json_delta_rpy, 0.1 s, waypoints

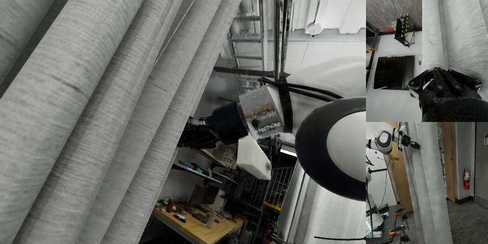R 471 143 502, 83 1 -56, -2 100 -2, 4. Camera 200 439 474, 66 -72 20, -73 -55 41

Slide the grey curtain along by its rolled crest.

{"arm": {"position": {"x": 0.1, "y": 7.4, "z": 1.2}, "rotation": {"roll": 0.9, "pitch": 0.8, "yaw": -2.2}, "grip": 0.00}}
